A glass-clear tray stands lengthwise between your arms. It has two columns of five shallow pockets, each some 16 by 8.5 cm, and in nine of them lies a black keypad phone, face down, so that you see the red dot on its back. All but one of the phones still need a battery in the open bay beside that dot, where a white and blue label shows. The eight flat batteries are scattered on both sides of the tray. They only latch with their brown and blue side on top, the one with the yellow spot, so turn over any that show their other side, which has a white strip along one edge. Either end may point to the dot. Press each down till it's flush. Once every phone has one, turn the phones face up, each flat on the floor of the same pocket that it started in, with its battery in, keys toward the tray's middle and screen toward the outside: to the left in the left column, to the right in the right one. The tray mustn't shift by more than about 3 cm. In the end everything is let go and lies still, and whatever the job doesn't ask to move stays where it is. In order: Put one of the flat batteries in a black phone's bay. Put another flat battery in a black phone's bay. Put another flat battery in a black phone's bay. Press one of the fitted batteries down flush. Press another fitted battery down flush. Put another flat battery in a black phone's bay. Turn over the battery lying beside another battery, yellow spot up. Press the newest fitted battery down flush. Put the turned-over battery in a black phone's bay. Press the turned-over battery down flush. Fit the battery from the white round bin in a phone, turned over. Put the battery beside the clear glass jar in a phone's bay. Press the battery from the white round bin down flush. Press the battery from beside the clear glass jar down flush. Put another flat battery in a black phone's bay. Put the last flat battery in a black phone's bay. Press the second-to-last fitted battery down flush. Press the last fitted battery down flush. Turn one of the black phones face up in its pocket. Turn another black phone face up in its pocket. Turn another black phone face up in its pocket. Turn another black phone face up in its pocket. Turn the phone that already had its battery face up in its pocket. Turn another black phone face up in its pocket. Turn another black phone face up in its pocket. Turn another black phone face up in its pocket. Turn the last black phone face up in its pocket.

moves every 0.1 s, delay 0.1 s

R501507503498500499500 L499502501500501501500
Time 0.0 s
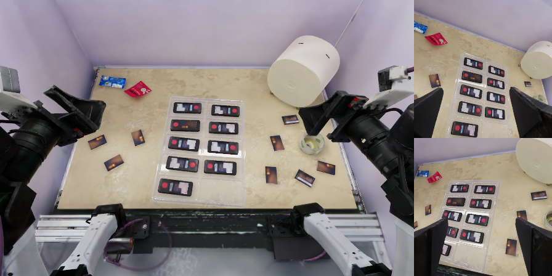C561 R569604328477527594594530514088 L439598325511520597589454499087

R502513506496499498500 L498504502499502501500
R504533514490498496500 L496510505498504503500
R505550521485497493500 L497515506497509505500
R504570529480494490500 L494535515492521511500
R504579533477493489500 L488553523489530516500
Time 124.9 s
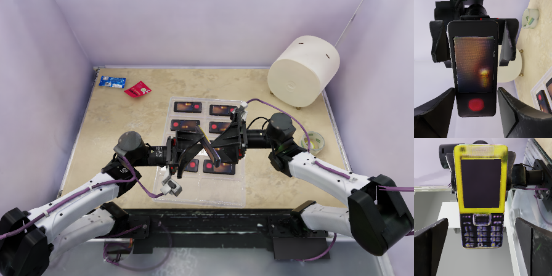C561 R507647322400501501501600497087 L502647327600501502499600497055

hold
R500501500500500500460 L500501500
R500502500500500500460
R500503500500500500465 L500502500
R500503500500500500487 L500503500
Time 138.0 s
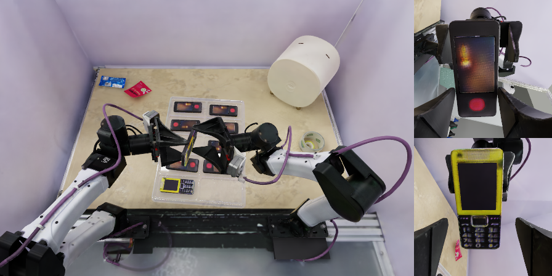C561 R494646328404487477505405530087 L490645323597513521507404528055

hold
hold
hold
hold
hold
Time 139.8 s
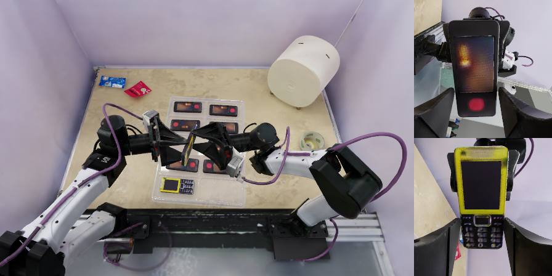C561 R493649329403488477505405529055 L490645324597513522507404526079

R508499496 L490506501
R515498494 L483506503
R520498492 L477506504
R523495490 L477510508501503501500
R523490490503499503490 L480512512504506502500
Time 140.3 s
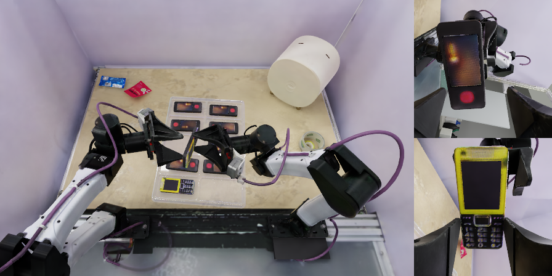C561 R496652328403489478503405532055 L485645326596512524506403525080

R517489492503500502490 L489518524514511505500
R511493494501500500490 L497522534523514507500
R504502500495504494490 L502528543532517509500
R500511506489508489490 L503531548538518509500
R495523517481515481490 L503533549541519509484
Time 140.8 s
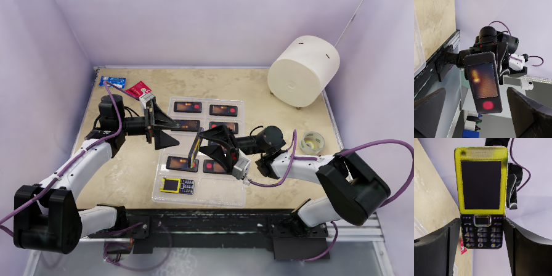C561 R498651329402493483500407537055 L484654346598517513518402495078

R490530527475520475490 L503535547542520509484
R486539534470524469490 L503537545541520510488
R487549537466527464490 L503539545541521510500
R490558537463529462490 L505543546541522511500
R492565535461529460490 L505547550542522512500
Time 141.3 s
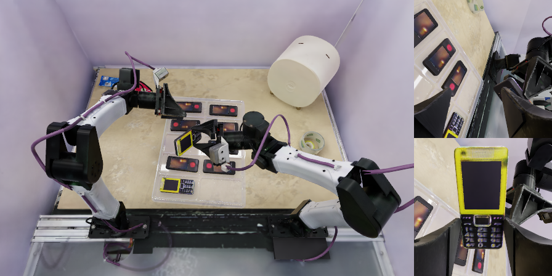C561 R491659340402521505487425564055 L487665369597525504523419446065

R495569533459530460490 L504552553543522513500
R497566530459530461490 L503554554544522514500
R498560528460530463490 L502555555544522514500
R498557525461530463490 L502555554543521515500
R500553519464528467490 L501552547538519514500
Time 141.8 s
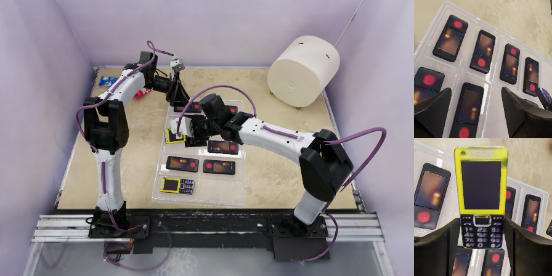C561 R484683357429569515490469595055 L490683396592539499512469406065

R503549513467525470490 L499550540533517513500
R508541501473519478490 L498542524522513510500
R510531496480514484490 L496535512513509508500
R510520490487509492490 L495529499504506505500
R506510493492505497490 L497522494500503503500
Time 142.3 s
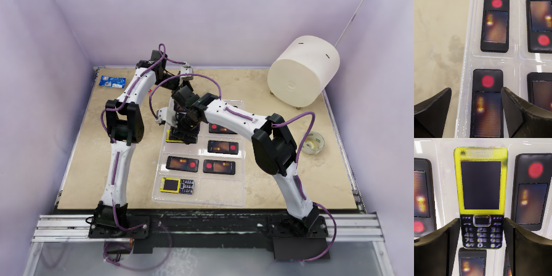C561 R484701362456590505507498600055 L491698410587549500498504400065

R501503496496503501490 L498516492497502502500
R498502498497502503490 L498515491496501501500
R498501498497502503490 L498513491495501501500
R498501498498501503490 L499513490494500501500
R497501498498501503490 L499512490494500500500
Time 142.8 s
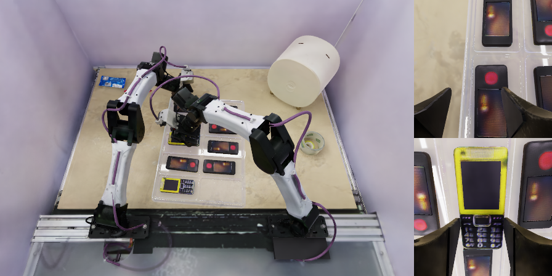C561 R484702361457590504509500600055 L491699411587550501497507400065

R498501498498501503490 L499512490493500500500
R498502498498501503490 L498511490493500500500
R497501498498501503490 L499509491494500500500
R496498500499500503490 L499509491494500500500
R495496501499500504490 L499508491494500500500
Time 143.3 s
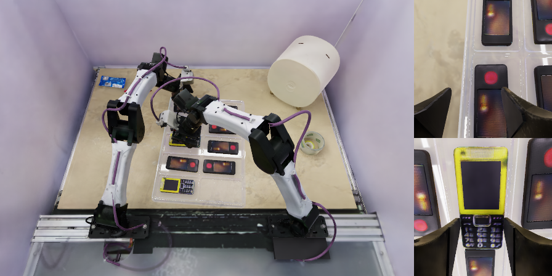C561 R485703361458591504510501599055 L491701410587550500497506400065

R496496501499500503490 L499506492495500500500
R497496500 L499503495497500500500
R498497499 L500502497
R499497500
R500498501 L500498500
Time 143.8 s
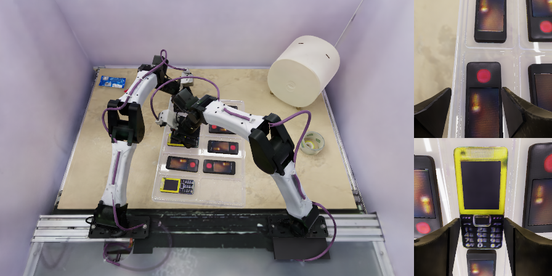C561 R484703360455590502510502599055 L490703408586551498496502400065

R500498501 L500498501
R500498501 L501498501
R500498501 L500498501
R500498501 L500498501
R500498501 L501498501
R500498501 L501498501
R500498501 L500498501
R500498501 L500498501
R500498500 L500498501
L501498501
L500498501
L500498501
R499503500 L502498497
R497506499 L504498494500501499500
R496510499 L503504493499501500500
R497514500 L503500496
R497518501 L502501496
R498523500 L501500496
